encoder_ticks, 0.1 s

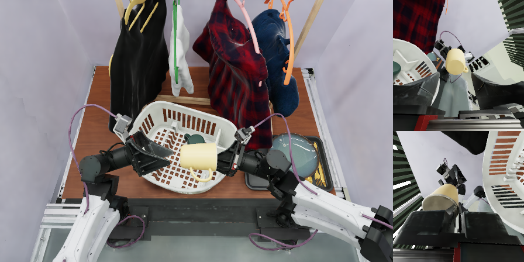R joints 51 45 20 30 -20 92, 122 -12 287, 33 94 7, 2 6 -100, 6. L joints -9 27 19 37 62 -77, 119 115 329, 26 -94 22, -64 0 77, 86. Camera -151 30 965, 48 0 -88, 1 -100 1
2626,2564,2275,2387,1821,3090,6,1947,2354,2264,2465,2753,1167,86

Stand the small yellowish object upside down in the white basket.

2632,2560,2274,2376,1833,3086,0,1947,2354,2264,2465,2753,1167,87
